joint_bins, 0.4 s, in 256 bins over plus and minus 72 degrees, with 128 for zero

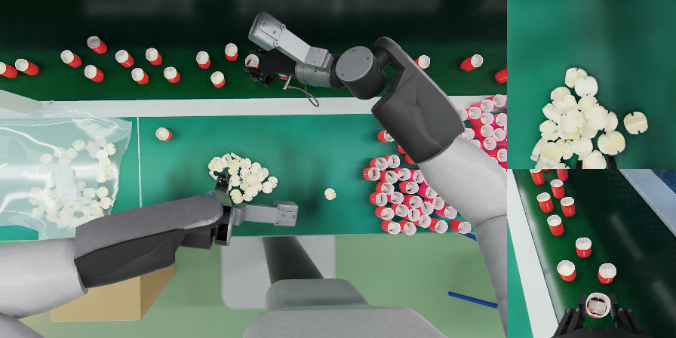R joints 44 16 -56 -74 25 39 27, 515 108 77, 31 67 -67, 91 -42 0, 29. L joints -67 63 111 -134 -12 64 -29, 236 177 22, 16 -2 -99, -98 12 -16, 33. Camera 281 117 731, 0 -1 -100, -1 -100 1

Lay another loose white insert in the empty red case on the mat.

128 128 128 128 128 128 128 63 129 128 128 128 128 128 128 115
